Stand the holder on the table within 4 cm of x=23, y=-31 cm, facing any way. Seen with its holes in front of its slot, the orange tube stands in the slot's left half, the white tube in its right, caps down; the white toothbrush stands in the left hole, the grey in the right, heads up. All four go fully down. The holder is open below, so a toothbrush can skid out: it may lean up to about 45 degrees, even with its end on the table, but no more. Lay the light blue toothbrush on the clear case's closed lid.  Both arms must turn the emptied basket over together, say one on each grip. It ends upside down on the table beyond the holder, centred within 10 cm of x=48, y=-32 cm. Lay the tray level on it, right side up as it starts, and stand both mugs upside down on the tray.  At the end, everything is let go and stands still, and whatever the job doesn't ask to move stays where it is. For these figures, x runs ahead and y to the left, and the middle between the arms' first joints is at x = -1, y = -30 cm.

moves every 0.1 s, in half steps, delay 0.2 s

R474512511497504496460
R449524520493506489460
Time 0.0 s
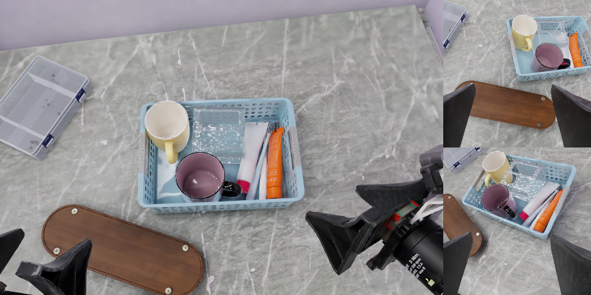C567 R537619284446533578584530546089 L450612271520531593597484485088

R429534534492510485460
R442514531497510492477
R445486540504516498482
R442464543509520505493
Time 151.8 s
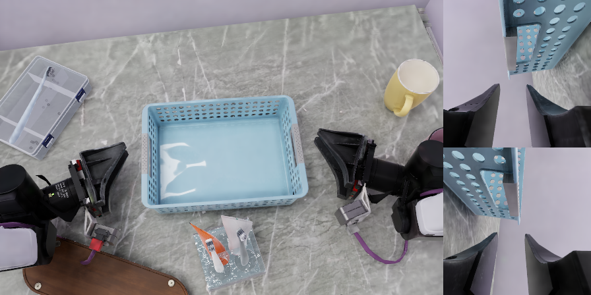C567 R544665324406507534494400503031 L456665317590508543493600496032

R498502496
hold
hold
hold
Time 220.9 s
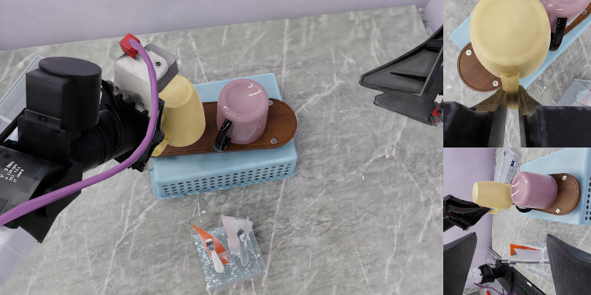C567 R550609319427539556554583513079 L477631313546565561582496443013

L494562519
L492552515
L495550511
L495550509
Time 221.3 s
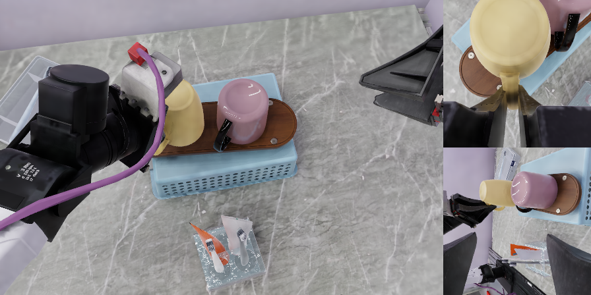C567 R550609319427539556554583513079 L476635315545564562581500442013

L493552507
L493556505
L493556505
L493552507
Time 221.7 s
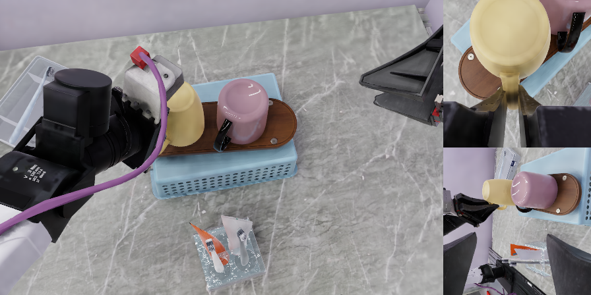C567 R550609320427539556554583513079 L476637315545564563581500442013

L493546507
L493540507
L493540505
L494538503
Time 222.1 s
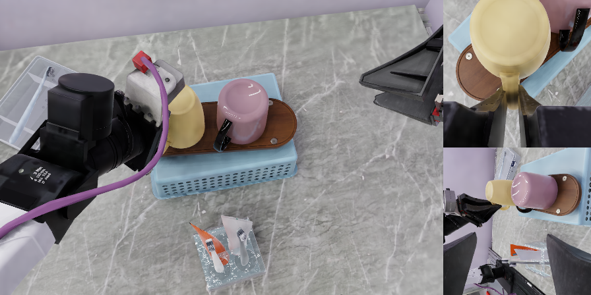C567 R550609320427539556554583513079 L477639315545564563581501441013

L494536501
L498524500
L502508498
L503506494
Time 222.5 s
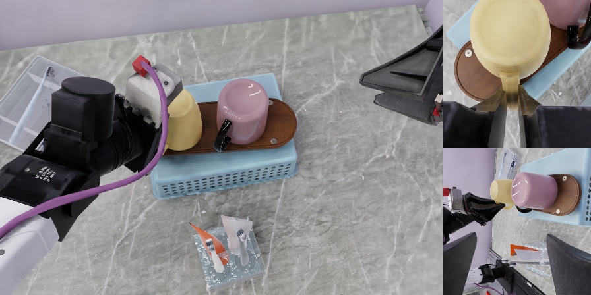C567 R550609320427539556554583513079 L475643316544565563582500442013

L503504494
L503504492
L503504494
L503504494
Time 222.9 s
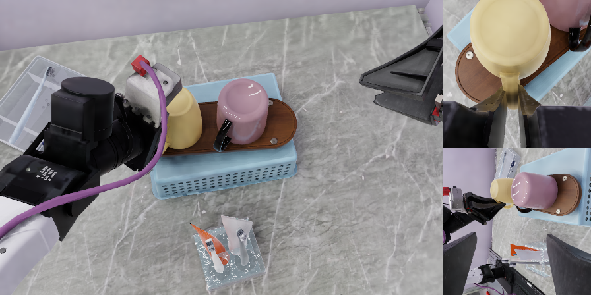C567 R550609320427539556554583513079 L475644317544564563582500442013

L501504494
L501504494
L500504496
L500504496
